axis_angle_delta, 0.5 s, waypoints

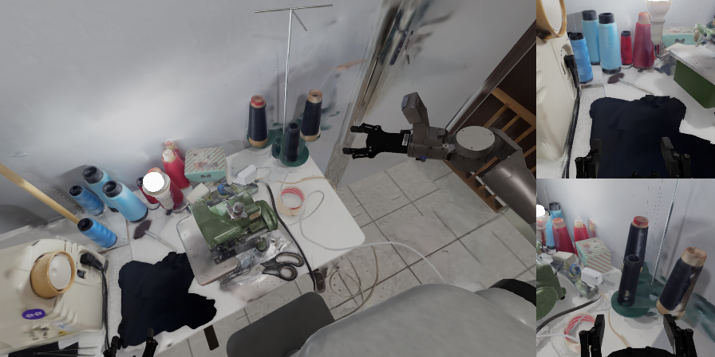R 437 -338 270, 73 58 -37, 64 -77 6, 70. L 265 341 107, 93 -25 -26, -26 -97 0, 70. Camera 123 65 815, 47 -23 -85, -44 -90 0

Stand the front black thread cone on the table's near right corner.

right position: 11.1 7.9 -4.5; rotation: 0.89 0.31 -0.33 3.9
